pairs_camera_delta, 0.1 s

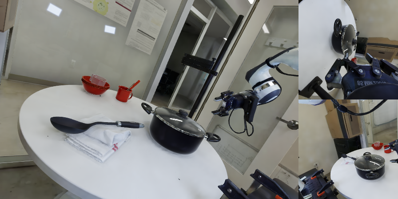R 324 35 804, -93 18 -32, -3 -91 -42, 69. Camera 315, 38 -89 -24

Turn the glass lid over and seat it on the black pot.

position x=+11 y=-14 z=-12 rotation rx=+1.8 ry=+2.2 rz=-5.3 grip=+1
